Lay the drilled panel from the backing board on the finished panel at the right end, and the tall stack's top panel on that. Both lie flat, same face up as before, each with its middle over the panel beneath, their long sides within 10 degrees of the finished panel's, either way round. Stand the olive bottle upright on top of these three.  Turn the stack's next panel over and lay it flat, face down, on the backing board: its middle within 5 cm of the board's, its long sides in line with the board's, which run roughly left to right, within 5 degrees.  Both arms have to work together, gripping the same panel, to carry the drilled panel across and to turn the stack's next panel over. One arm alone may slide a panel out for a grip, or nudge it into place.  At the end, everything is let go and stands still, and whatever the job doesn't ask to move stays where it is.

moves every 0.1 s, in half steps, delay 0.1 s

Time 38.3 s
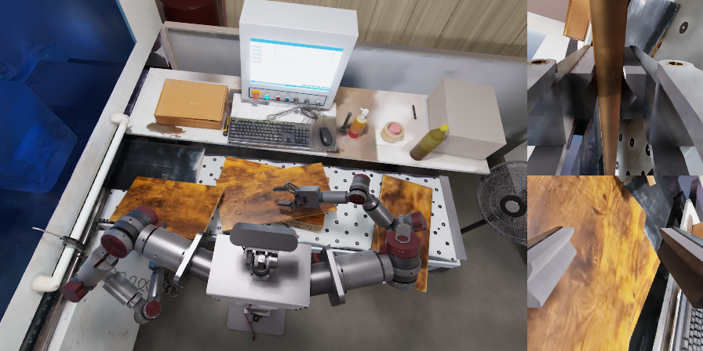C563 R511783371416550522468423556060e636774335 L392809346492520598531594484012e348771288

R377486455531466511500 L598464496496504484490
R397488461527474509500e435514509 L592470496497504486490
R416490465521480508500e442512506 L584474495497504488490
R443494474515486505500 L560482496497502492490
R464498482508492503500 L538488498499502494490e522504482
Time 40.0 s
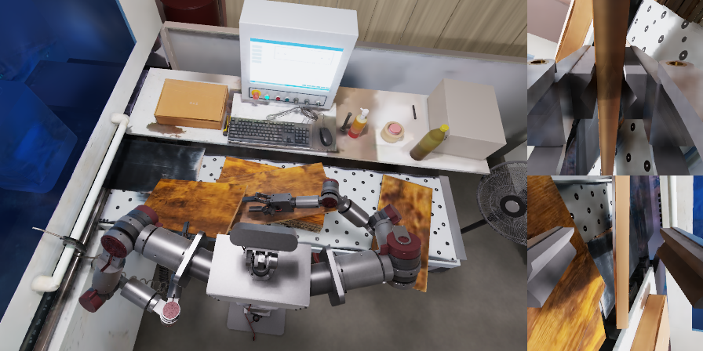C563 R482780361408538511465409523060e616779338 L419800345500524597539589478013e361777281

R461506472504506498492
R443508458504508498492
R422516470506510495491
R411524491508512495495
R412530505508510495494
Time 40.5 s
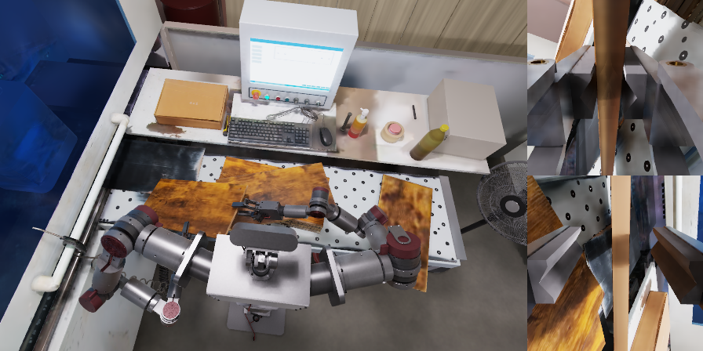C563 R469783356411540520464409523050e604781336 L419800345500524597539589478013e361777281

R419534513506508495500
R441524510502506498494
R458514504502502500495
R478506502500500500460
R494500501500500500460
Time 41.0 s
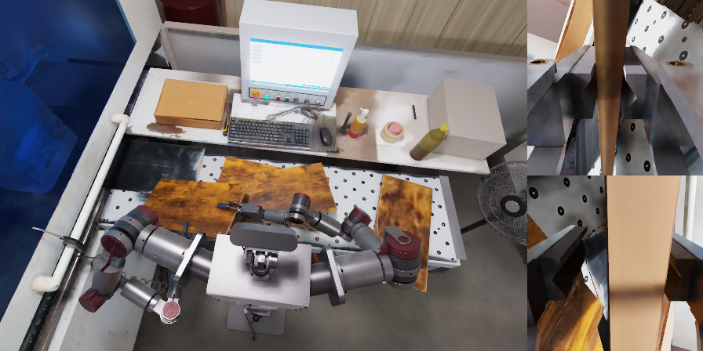C563 R454791359413542526463410523037e589781332 L419800345500524597539589478013e361777281

R500498500500500500470
R500500500500500500489
R500500500500500500489
R500500498500500500489
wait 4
R511504507502502504490 L509500507500500504490
R522508514503502508490 L518500516503502508490
R541518522505504514490 L533500529505504514490
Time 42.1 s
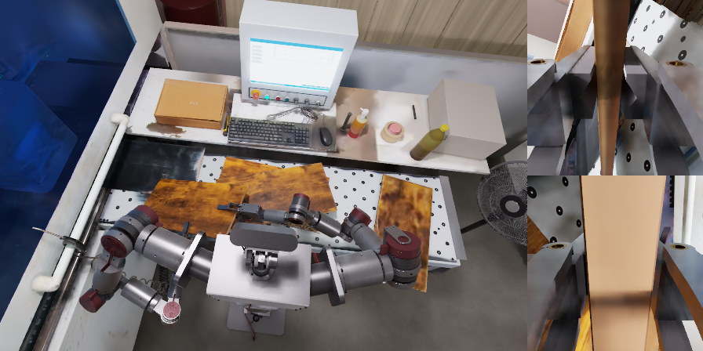C563 R454791360413541527464409522012e591782331 L420801345500524597537590478013e362778282

R555522528510508517490 L544498538510506519490
R579524528512512521490 L565494545514512521490
R595524526515516525490 L582490552517516524490
R613524520519524524490 L598486554519522524490
R624522511520530522490 L610484555520526522490
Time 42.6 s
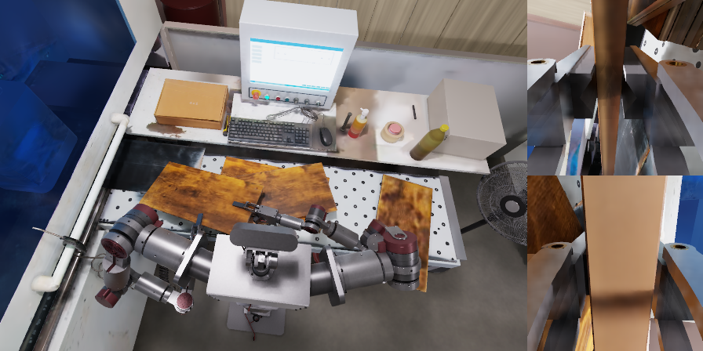C563 R472795366410520539484402514013e612790317 L435800356506513599517597486013e370784288

R630518496518532518490 L616482550520532518490
R629514486518534514490e552500326 L621480544520534514490e523526582
R626512477515536510490 L624480535517536510490e523522586
R626510471509538511490 L628480531517538508490
R621506461509536507490 L627482523515538506490
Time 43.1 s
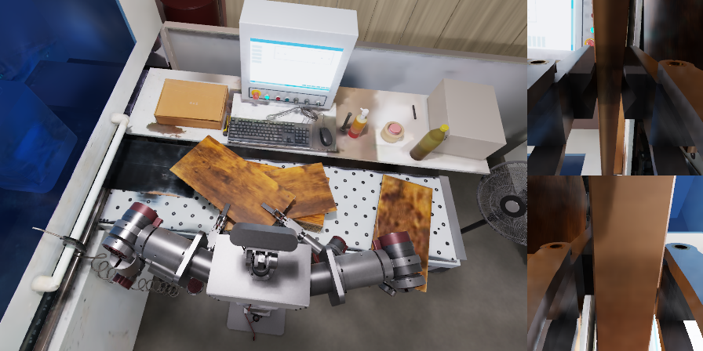C563 R504797365425498566501400499013e627791277 L465796367534501594501600499013e377790305

R618504455506536503490e481438339 L628484517511536505490
R615504450504536504490e470428350 L630486508506536501490
R611502444506536503490 L631488502504536502490
R609498442507534505490 L630492496502534500490e548498575
R606496441506534503490 L630494490500534498490e556494575
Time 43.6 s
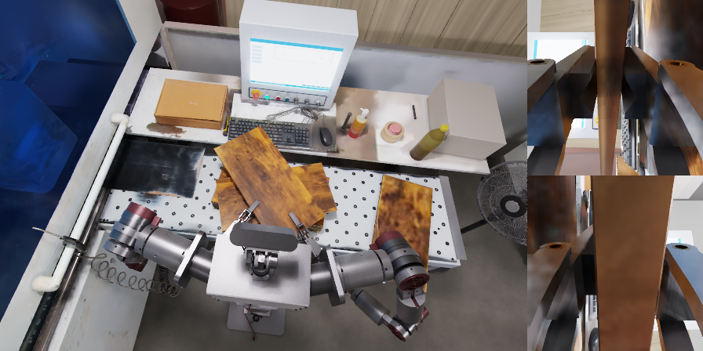C563 R535797354451489586505401490014e623777243 L499795369563497578499600505013e384791322

R604496437504532504486 L629494484498534498490
R600496433504532504485 L628494478498532500490
R597494429502532504484 L628494472496530500490
R595492430502532504483 L627494468494530501490
R591492426500530504482 L625494463492530501490e576472550
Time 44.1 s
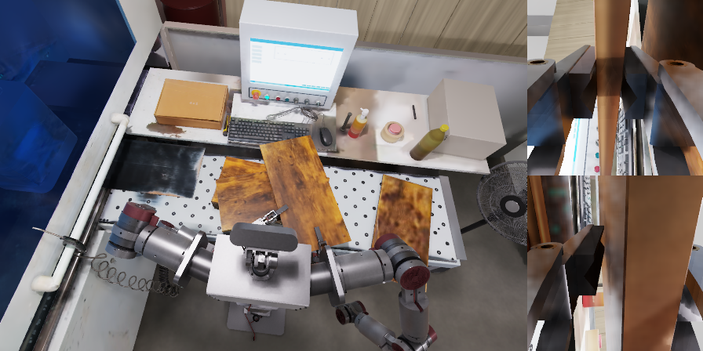C563 R562796338478485596504401485020e618763228 L532795363583500556500600500013e399788336

R587492427500528504481 L620494459492530503490e580466550
R577490432500526504479 L609490462496528504490
R566490439500524504478 L599488463496524504490
R551492452498520504478 L579488468496518502490
R542492461498516502490 L564490473496516502490
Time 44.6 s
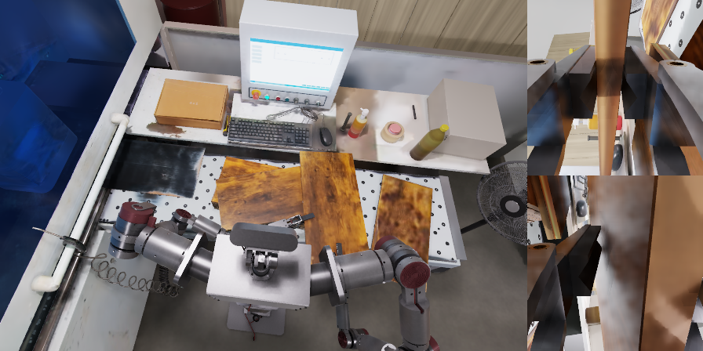C563 R582795321502485599504401485023e613755222 L559795354594505535496600494013e416782345

R527492473498510502490 L544492481498510502490
R516494482498506502490 L529492487500506502490
R507496491 L513496493500504500514e515486512
R502496498 L506498497500502500510e507488513
L502498500504500502508
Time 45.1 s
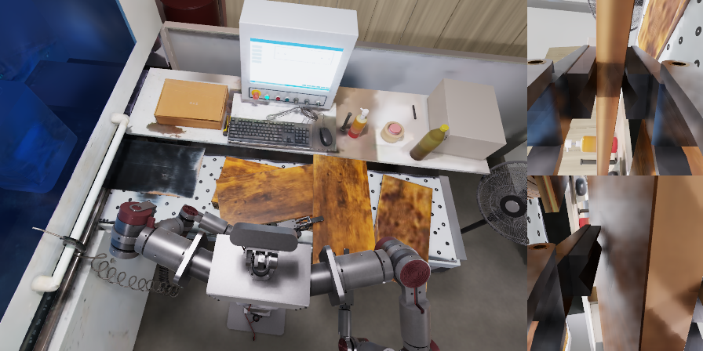C563 R588794316510487599505401486023e611751220 L567794350596507528495599491018e423778347

R498496500
R498496500
R500496500
R500496500 L500500500502500500518
L500500500500500500518
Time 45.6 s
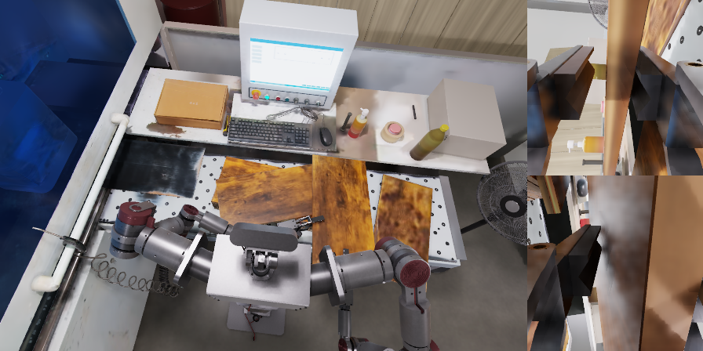C563 R587794316509487599505401486023e611751220 L568793350596507528495600492026e423777348

L500500500500500500512
hold
hold
hold
hold
L492500497500500500517
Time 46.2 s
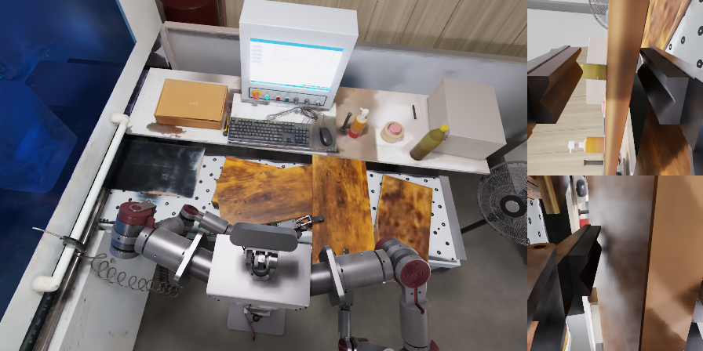C563 R587794316509487599505401486023e611751220 L568793350596507528495600492040e423777348

L481498496500500500517
L463496488500500500515
L446500488500500500507
L436502487
L430502485
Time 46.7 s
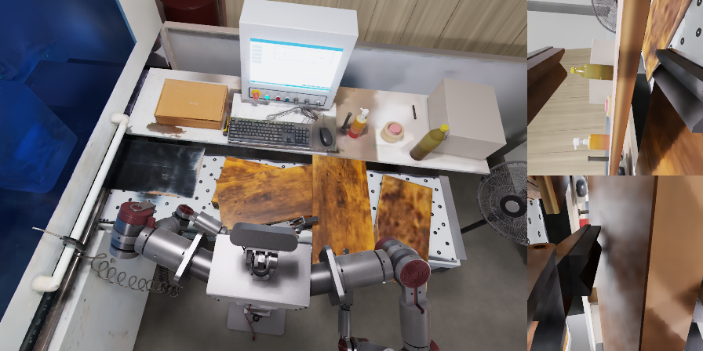C563 R587794316509486599505401486023e611751220 L560791347596506528496600493060e417779349

L447502490
L467504493e475502509
L486502497e491498509
L496500500
hold
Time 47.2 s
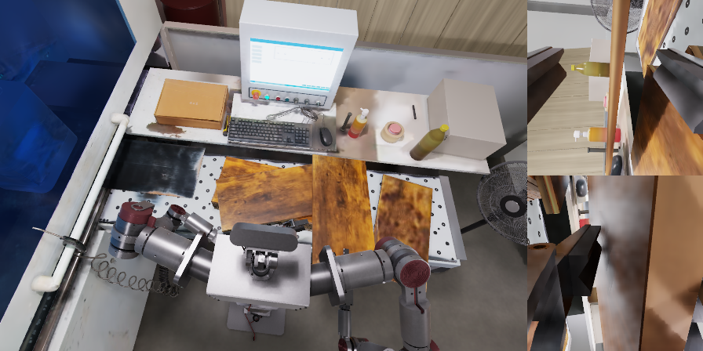C563 R587794316509486599505401486023e611751220 L550791344596506528496600493061e408781350

hold
R512504495 L495502507502506504500
R523508492500502500490 L491504511507514505500
R541514486498504498490 L478508524513522511500
R554518480496506498490 L470512535520530516500
R575524472494506499490 L453516551529536525500
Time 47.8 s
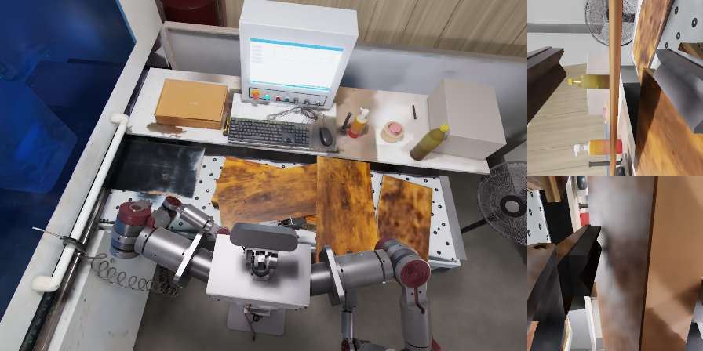C563 R593795314511487599504401487023e613751220 L547793346598511516489599499061e402775359

R589528468492508499490 L440516561537538530500
R601530463492510497490 L429516568538536534500
R608532460492510497490 L421516569540534538500
R613532462492510497490 L415514569540532540505
R613530462492510497490 L413514568540530540505
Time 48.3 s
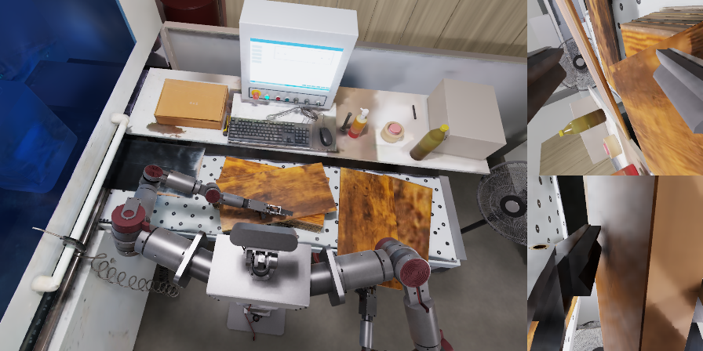C563 R618803305519494598503400493023e620748220 L530799359591539490466587536061e389747380

R613530462492510497490 L406512566543528542505
R613530464492510497490 L402512565543526544500
R605526467492510497490 L398510565543524544500
R597522470492510497490 L396510561541524544500
R580518476494508497490 L392508560539524546500
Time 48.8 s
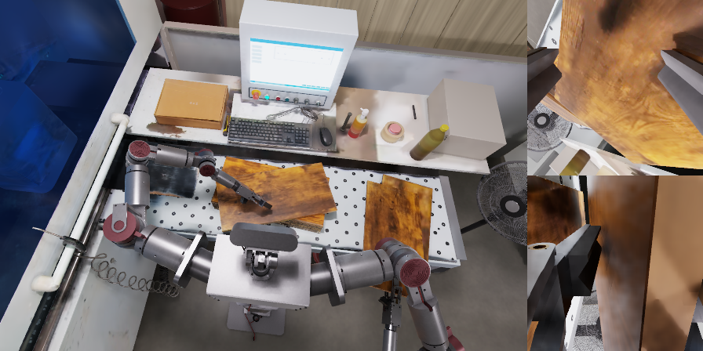C563 R645810295528501596502400500023e626748222 L505804373565575490452551572066e387716386

R566514479494506497490 L389506558539522548500
R545508487496504498490 L385504556537522546500e532404481
R533506490498504498490 L385502554537522546500
R517504494 L383498553535520549500
R508500499 L383496551535522549500
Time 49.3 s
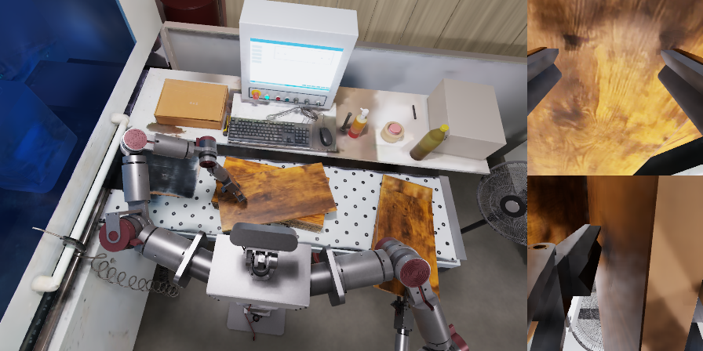C563 R658813291532504595501400504023e629749223 L474807387527596509457503590066e393693383

L386494548531520547500
L390490548529518545500
L410488540522514538500
L429488532517512530500
L452492519512508519500
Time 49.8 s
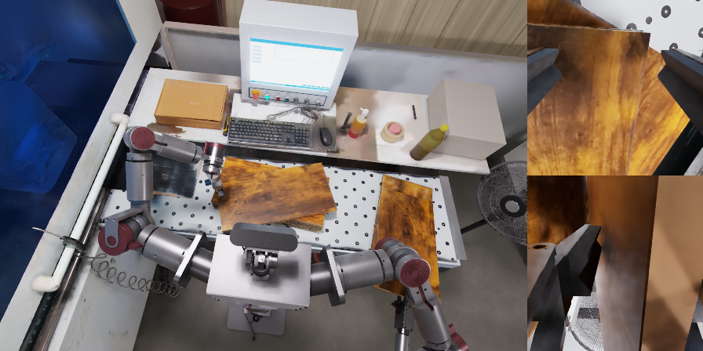C563 R658813292532503595501400503023e629749223 L447806397492595531477468592066e404682377

L471496511507506513500
L486498505505504506500
L496500502
hold
hold
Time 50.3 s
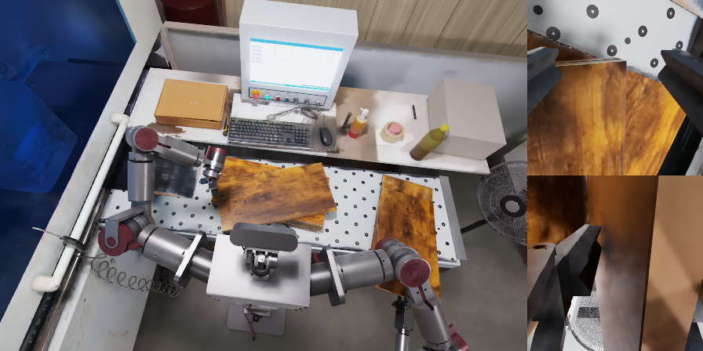C563 R658813291532503595501400503023e629749223 L441805399486592536484462591066e407681376

hold
R500514500 L495502509
R500526498 L492504515
R498528502498500500490 L486508524
R498530502 L485512530
R498536500492500503492 L483514532
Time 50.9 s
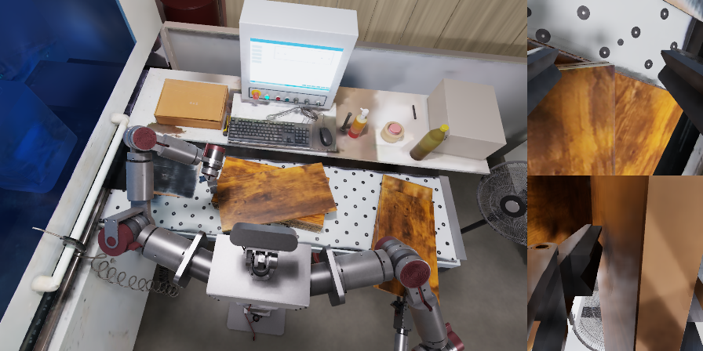C563 R659817291532504595501400504021e628752225 L440806403486592537484461591066e405681377

R498540500488500505494 L481514532
R498538498485500506504 L483514532
R500538498483500506505 L483516532
R500528498486500505513 L494520521
R500518498488500505509 L503524508
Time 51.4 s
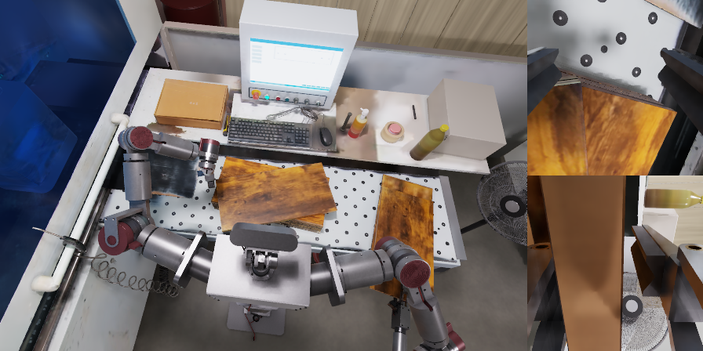C563 R658826292532515593505401514024e629751224 L436809412486592537484461591066e401685379

R500512500488500503515 L513516505
R502510500490500503510 L521508504
R502508500490500503517 L525502505
R500508500490500503512 L525502507
R500508498490500505518 L528500513500502500500
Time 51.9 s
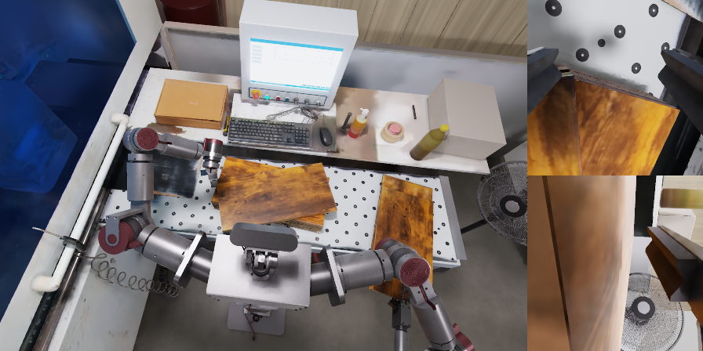C563 R659828292532523592508403522047e632745223 L439812414486592537484461591066e404687380

R500508498488500503512 L530502515500504500500
R500506498488500503517 L536502520500506500500
R500506498490500503511 L543502524500508500500
R500508498490498503516 L553500529500508500500
R500508498490498503511 L562500532500510500500
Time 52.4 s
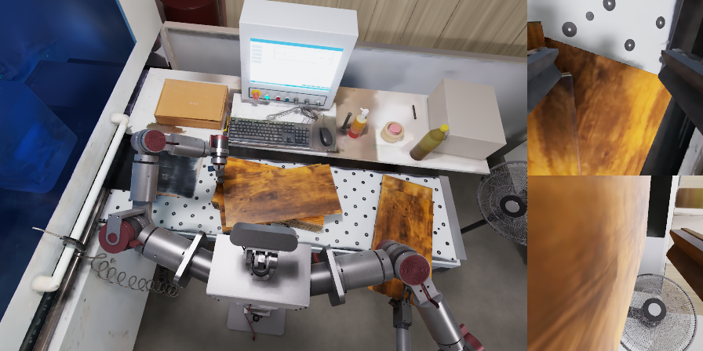C563 R659829292531532590511405530073e635739222 L448812420487592538490461591066e410690380

R502526498490500503508 L566502531500510498500
R500544498488500505500 L565504529500510498500
R498552500486500505500 L557504524500508500500
R500554500488500503500 L548504517500506500500
R497548490494500503500 L529502509
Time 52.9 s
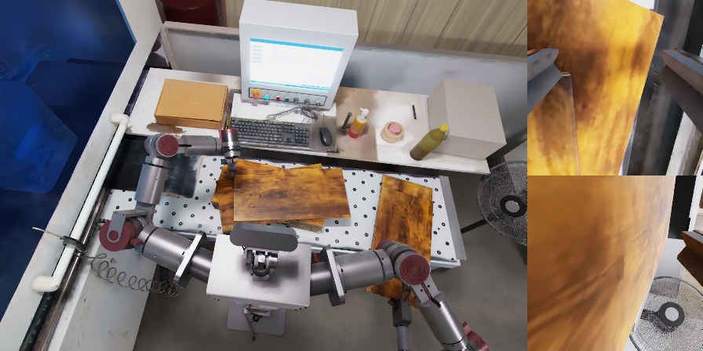C563 R659838292530541586513409539082e637738222 L463812428491591539498460592066e418696380

R492542483 L513500505498502500500
R481526452 L494488501
R468512421 L482476500
R467488413500500500500 L478456498
R470470423502500498500 L482438498502498498500
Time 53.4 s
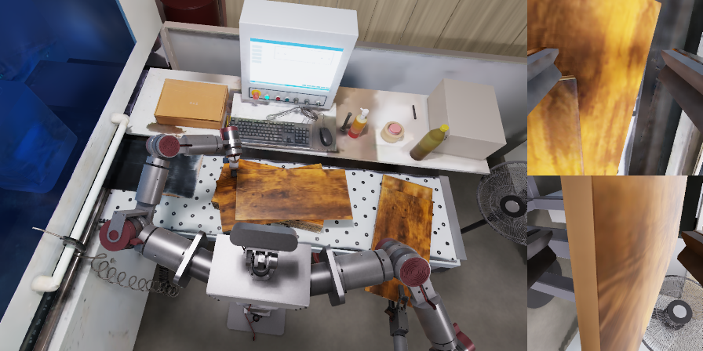C563 R656842281530541586513409539082e632744222 L464809428492592538500462592066e418695380

R481450454508500497500 L465446470504490498500e472436483
R490436483512500497500 L446458441504484498500e469430477
R506460517510500497500 L433480421502486500500
R516488541506500497500 L428500409500486500500
R520500558 L437510418498490502500
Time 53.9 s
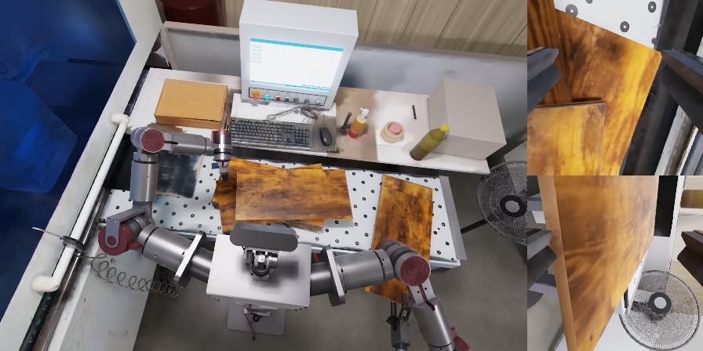C563 R653831276530533589511406531083e628742220 L452801413489592538488461591066e410682376

R523502566502500500500 L447510433498494502500
R523502566 L463508454500496500500
R523502566 L477504468500498500500
R517500548 L488502485
R511496531 L496500496
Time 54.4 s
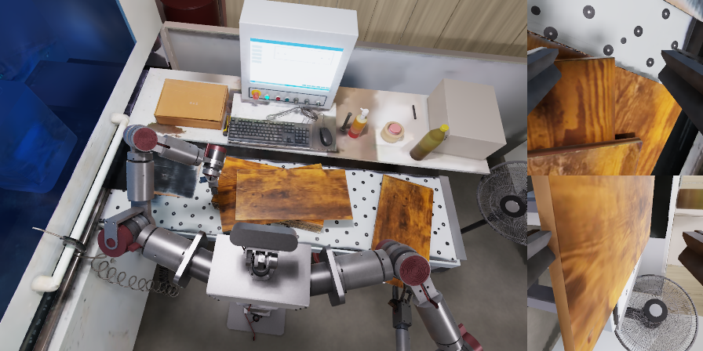C563 R659830293531531590510405529083e635739222 L441803400486592537484461591066e407677374

R499482494
R488468465
R488480467494496523500
R494494481492494543500
R498496500487490552500
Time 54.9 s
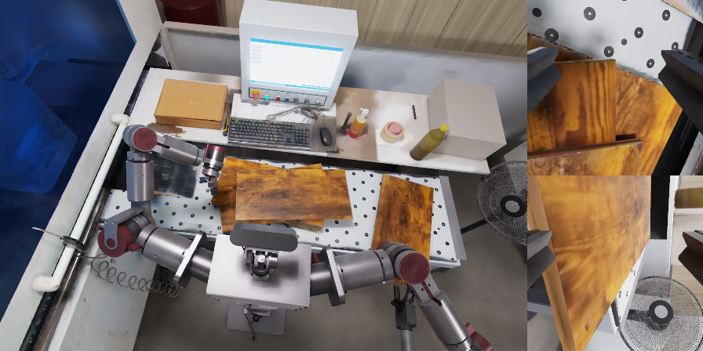C563 R658825291526535590521407530083e640731223 L441803400486592537484461591066e407677374

R495494513484490558500
R497494530480490560500
R497492545478490561500
R493490569476490559495
R491490585474490555495
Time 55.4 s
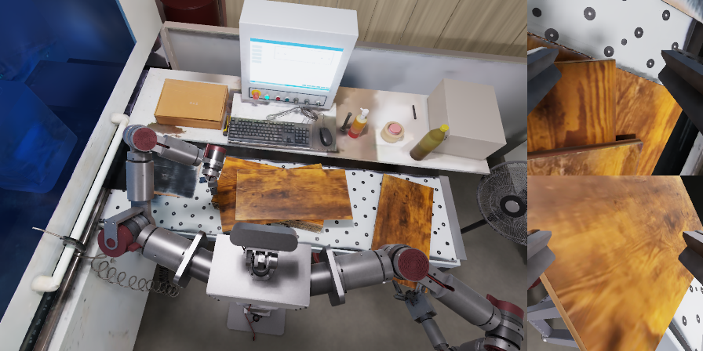C563 R657822300496553585565437542083e663714240 L441803400486592537483461591066e407677374

R487490604469490553494
R484488616467492550500
R477488623468492542500
R473490624470494535500
R469490622469496529500
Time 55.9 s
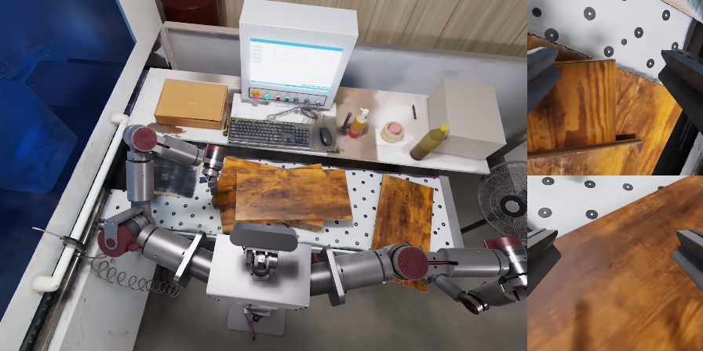C563 R653818329466564569584488553078e680700281 L441803400486592537483461591066e407677374

R465488622471498527500
R458488621472498523495
R454488617472500517495
R448488616471502515495
R442488615475502513500
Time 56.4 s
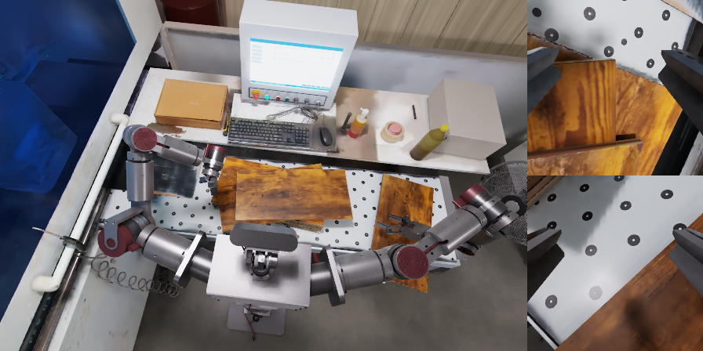C563 R643814360451570552585524548074e672691320 L441803400486592537483461591066e407677374

R435488611477504510500e421476595
R433488610477506508500
R427484608481506506500
R422486603482508504500
R418484599484510504500
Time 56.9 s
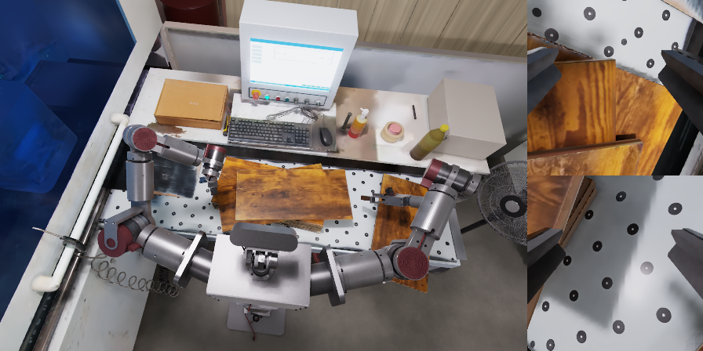C563 R626811388447574541584543532072e650686344 L441803400486592537483461591066e407677374

R414484596484510504500
R409484592486510501500
R407484588490510501500e416488527
R405482586492512501500e421490518
R404482584494514501500
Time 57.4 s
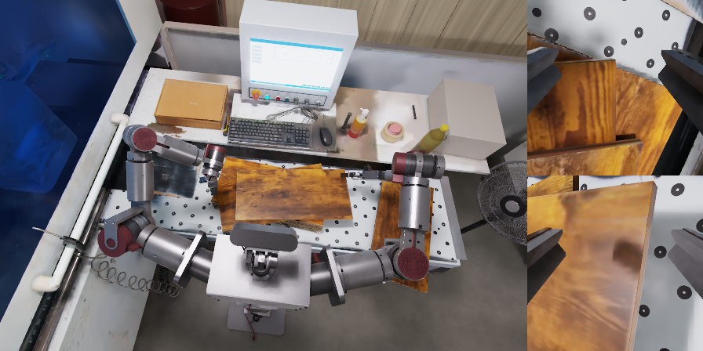C563 R605806410448576538585550516072e629683355 L441803400486592537483461591066e407677374

R405482576496512502500
R411484568498510502500
R431488552500508500500
R448492538500506498500
R468496523
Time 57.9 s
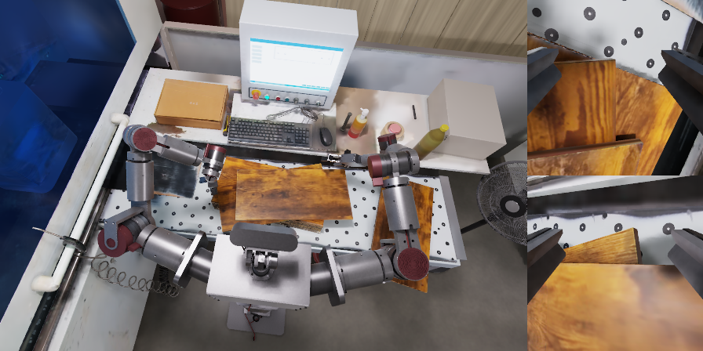C563 R581801430450576541584554503072e609682358 L441803400486592537483461591066e407677374

R484498516502502498500
R497500508
R502500504
R504502504
R504502504
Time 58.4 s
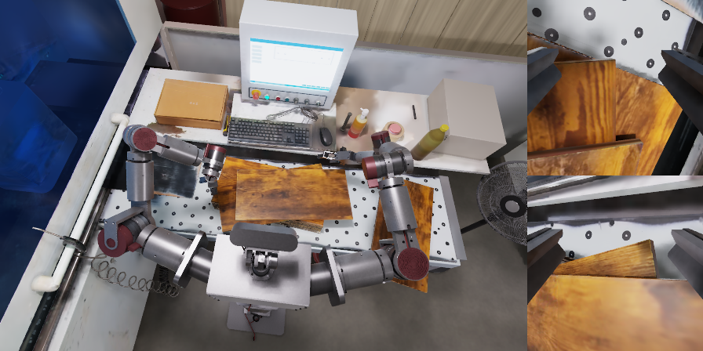C563 R578801432451577542585553501072e605683358 L441803400486592537483461591066e407677374

R504500502
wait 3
R509510505
R517518508
R521526508
R523530510498498500500
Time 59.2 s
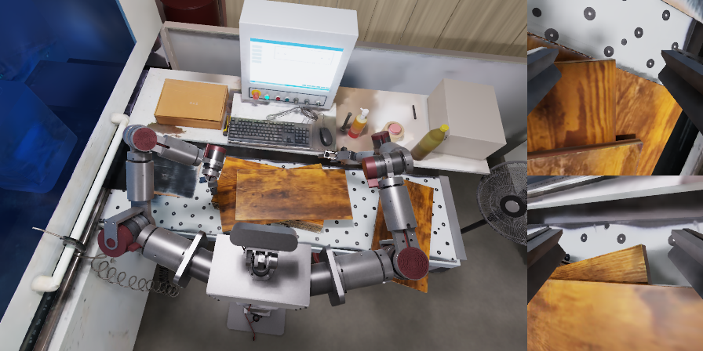C563 R580803434452577543585553501072e606685359 L441803400486592537483461591066e407677374

R517536504
R510540499
R505532491
R503524486
R502512482
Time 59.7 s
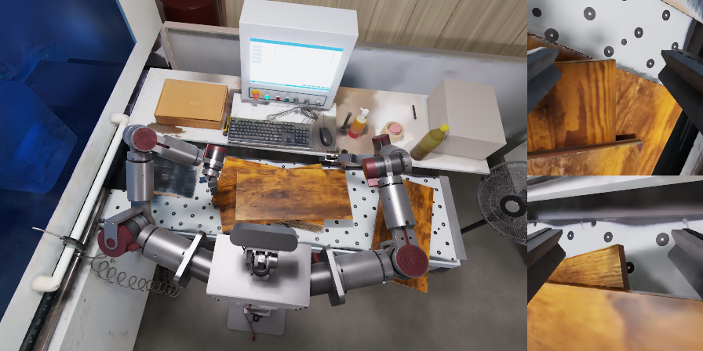C563 R582810434451577541585553503072e609691362 L441803400486592537483461591066e407677374

R504504479
R506500477500504500500
R507498475500506502500
R513496470498508502500
R519496468498510502500
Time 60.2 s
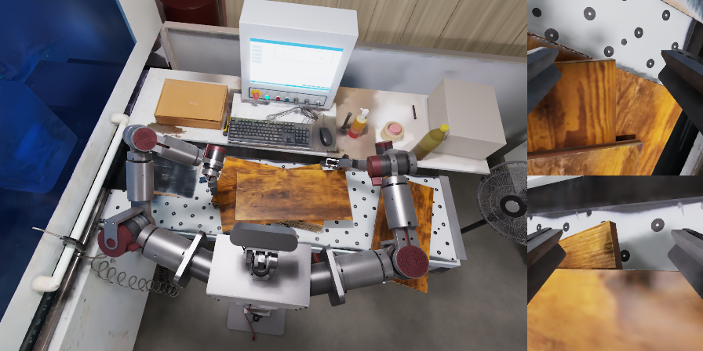C563 R584812428452577543585553501072e613689360 L441803400486592537483461591066e407677374

R522496459500514502500
R527498453500518504500
R527498451498518504500
R527498449498518502500
R523498453498518502500e583488465
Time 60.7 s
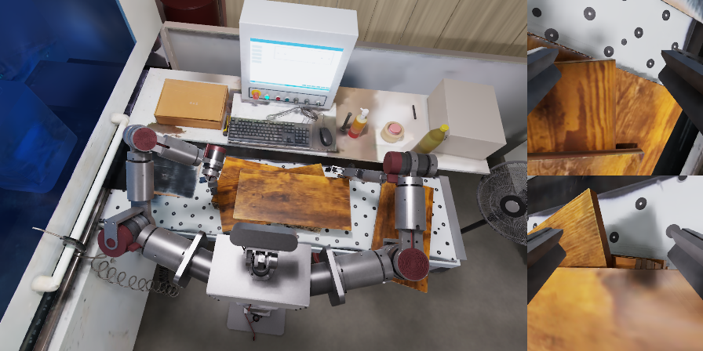C563 R589811417456576548584554492072e624684356 L441803400486592537483461591066e407677374

R521496456498518504500e585496465
R521494454497516514500
R521492452497516524500
R523492447499510530500
R522492443500508534500
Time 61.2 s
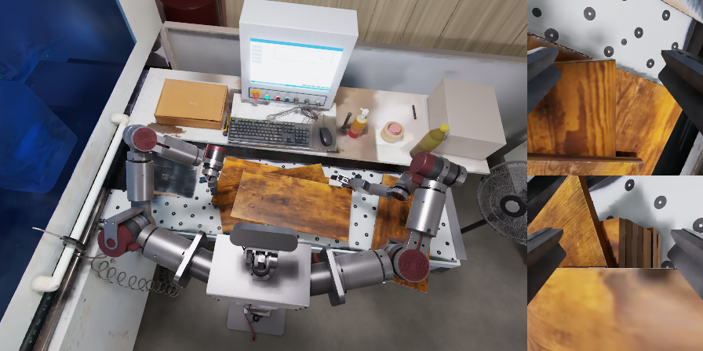C563 R594810405453570553575563483072e643684348 L441803400486592537483461591066e407677374

R520498446501508526500
R517500452500508518500e561532465
R514498478497506512500
R514498499498504504500
R509484511
